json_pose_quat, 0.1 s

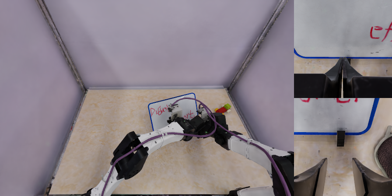R 355 -223 59, 68 23 -70, 30 -95 -1, 39. L 354 -62 98, 74 22 -64, 29 -96 1, 0. Camera -46 72 813, 66 1 -75, 0 -100 -1
{"right": {"position": [0.355, -0.223, 0.059], "rotation": [0.066, -0.910, -0.138, -0.385], "gripper": 0.039}, "left": {"position": [0.354, -0.062, 0.098], "rotation": [0.058, -0.895, -0.133, -0.422], "gripper": 0.000}}

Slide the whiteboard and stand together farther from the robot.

{"right": {"position": [0.357, -0.224, 0.060], "rotation": [0.059, -0.906, -0.137, -0.397], "gripper": 0.038}, "left": {"position": [0.348, -0.060, 0.099], "rotation": [0.068, -0.897, -0.130, -0.418]}}
